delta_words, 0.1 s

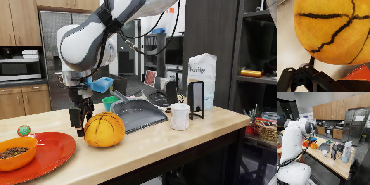R -186 276 569, 7 100 -1, -6 -1 -100, 88. Camera 318, 0 24 97, 100 1 0

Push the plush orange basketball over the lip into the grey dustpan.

R right 21 down 7 near 11 ccw 8 tipright 1
